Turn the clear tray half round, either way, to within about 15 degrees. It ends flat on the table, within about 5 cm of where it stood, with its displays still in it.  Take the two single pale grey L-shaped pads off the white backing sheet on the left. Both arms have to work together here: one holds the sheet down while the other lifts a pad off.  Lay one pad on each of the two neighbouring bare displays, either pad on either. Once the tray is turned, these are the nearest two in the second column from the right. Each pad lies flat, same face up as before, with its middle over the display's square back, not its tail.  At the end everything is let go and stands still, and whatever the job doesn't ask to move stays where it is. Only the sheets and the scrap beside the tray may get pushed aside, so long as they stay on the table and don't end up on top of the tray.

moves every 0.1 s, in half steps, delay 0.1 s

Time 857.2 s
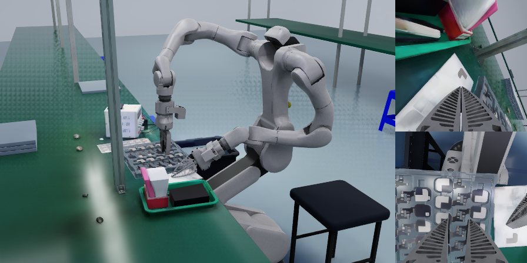C520 R460685694497600499544500410039e484565766 L469697658415549483448420530000e627654661

R505502457 L503506497
R503500437499498502500 L503506497
R504502425501496503500 L503506497
R504502455e502526460 L503506497
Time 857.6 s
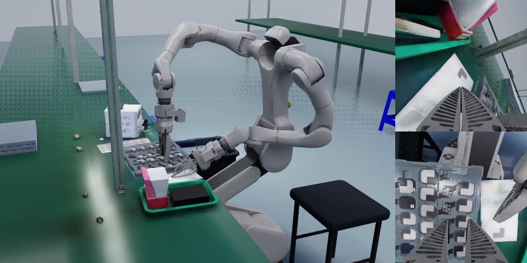C520 R459685680496600498545500411039e484569755 L469697658415549483448420530000e627654661

R506504455500496500500e504532461 L503506497
R501508443 L503506497
R502508429500494500500 L503506497
R508506454 L503506497
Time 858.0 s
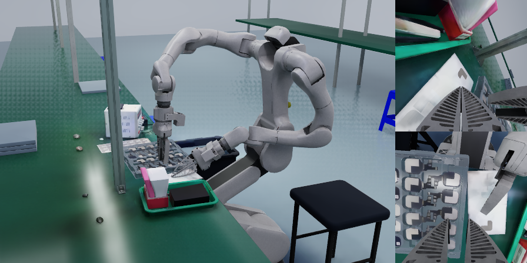C520 R459686671495600498546500411039e485574746 L469697658415549483448420530000e627654661

R509508457 L503506497
R504508448502498501500 L503506497
R507508445499496502500 L503506497
R510508455 L503506497
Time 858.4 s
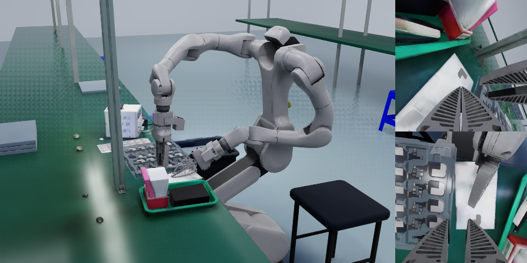C520 R459687660494600498548501412039e489581735 L469697658415549483448420530000e627654661

R506504472 L503506497
R506508479 L503506497
R505508481 L503506497
R507508481500496500500 L503506497
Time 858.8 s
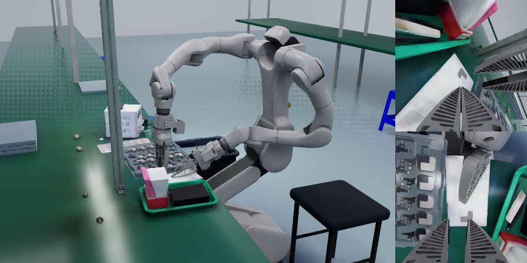C520 R459688655494600497548500412039e493585729 L469697658415549483448420530000e627654661

R505508485 L503506497
R505506487e526532469 L503506497
R507504488e529534468 L503506497
R506512496e531530467 L503506497
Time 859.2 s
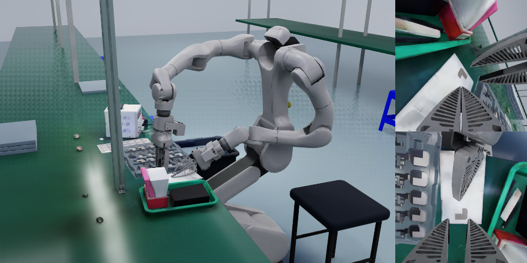C520 R459689651493600496550500413039e497590724 L469697658415549483448420530000e627654661

R504510495e534524464 L503506497
R508506490 L503506497
R507508498 L503506497
R504502499 L503506497
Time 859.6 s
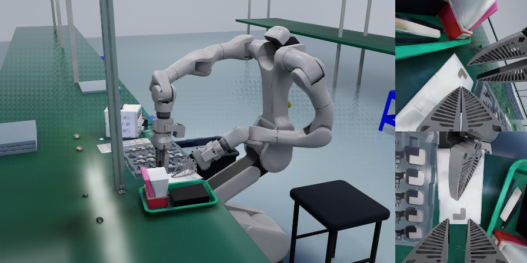C520 R459691650493600497549500413039e502595719 L469697658415549483448420530000e627654661

R504500499 L503506497
R504500499e495492502 L503506497
Re494492504 L503506497
Re492492505 L503506497
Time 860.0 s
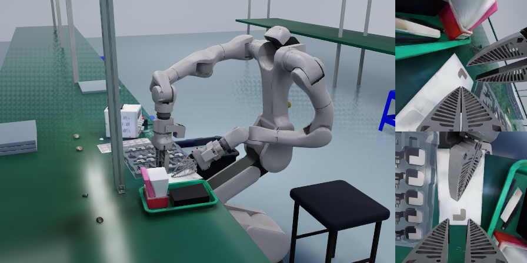C520 R459691650494600497550500413039e503596717 L469697658415549483448420530000e627654661

Re492492505 L503506497
Re492492505 L503506497
Re492492505 L503506497
Re492492505 L503506497
R500508500500500500506 L503506497
R500516500500500500506 L503506497
